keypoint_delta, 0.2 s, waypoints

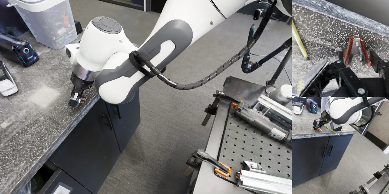R -265 512 398, -50 87 2, -6 -1 -100, 46. Camera 535, 0 79 62, 100 0 0

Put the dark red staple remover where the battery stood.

R502499500498499462502500541
